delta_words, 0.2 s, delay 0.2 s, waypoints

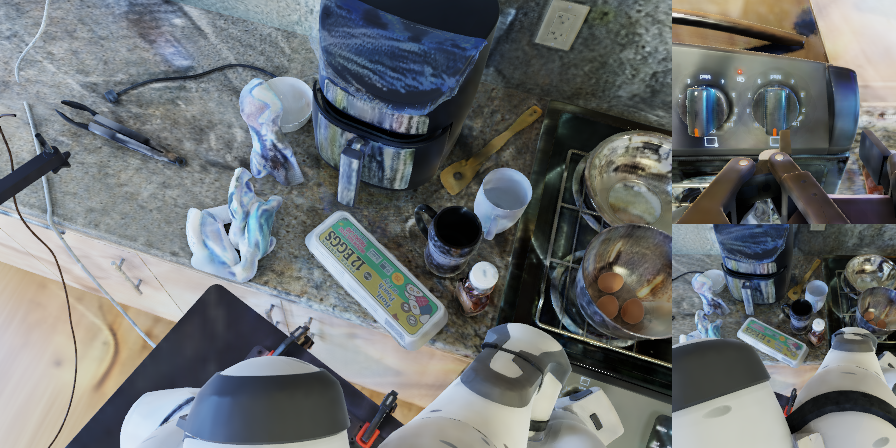R 300 984 162, 12 90 41, -94 -3 33, 54. Camera 1040, 0 90 43, 100 0 0

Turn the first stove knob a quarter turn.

R right 34 down 18 near 8 tipaway 1 ccw 1 tipright 3 close 1
